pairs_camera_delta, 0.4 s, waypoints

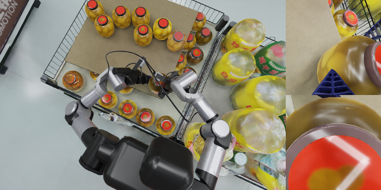R 126 -57 1159, -30 -1 95, 53 -83 15, 103. L 47 -113 1138, 69 -14 71, 67 50 -55, 0. Camera 1367, 0 -17 -99

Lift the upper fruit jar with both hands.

R: position x=-23 y=-22 z=+13 rotation rx=+1.6 ry=-1.6 rz=+0.5 grip=-14 | L: position x=-13 y=-12 z=+22 rotation rx=-0.8 ry=+0.1 rz=+0.1
